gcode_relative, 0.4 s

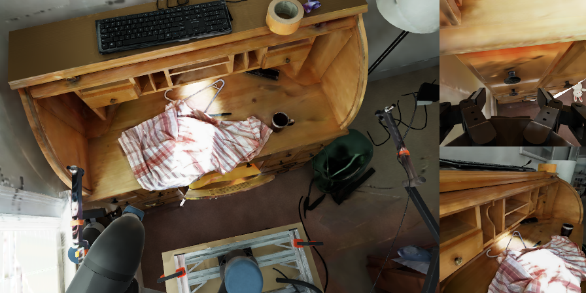R 378 491 112, 56 -9 -82, -14 -99 0, 70. Camera 153 36 1260, 32 -9 -94, -26 -96 0

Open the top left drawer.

G91 G1 X11.3 Y-1.8 Z-16.6 A0.1 B-0.2 C0.0 S48.2
